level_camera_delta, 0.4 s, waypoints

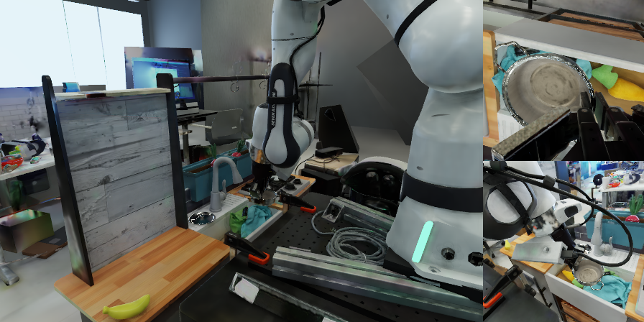R 59 411 912, -7 96 26, -42 21 -88, 7. Camera 509, 0 29 96, 100 0 0

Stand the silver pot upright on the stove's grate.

R544490616499501497493
